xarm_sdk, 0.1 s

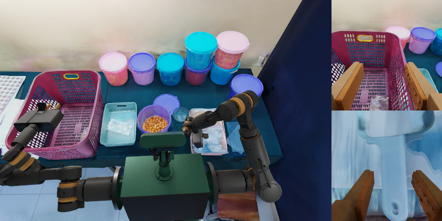R 297 -233 99, 0 -33 -94, -100 7 -2, 32. L 335 488 485, 93 -3 -37, -2 -100 1, 35. Camera -149 -7 1153, 54 -2 -84, -5 -100 -1
right.set_servo_cartesian([297.1, -233.4, 98.7, -178.7, -19.2, -94.4])
right.set_gripper_position(377)
left.set_servo_cartesian([334.8, 488.4, 484.9, 178.5, -68.2, 0.0])
left.set_gripper_position(414)

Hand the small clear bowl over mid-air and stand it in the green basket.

right.set_servo_cartesian([296.9, -229.7, 120.4, -178.7, -19.3, -94.4])
right.set_gripper_position(372)
left.set_gripper_position(417)
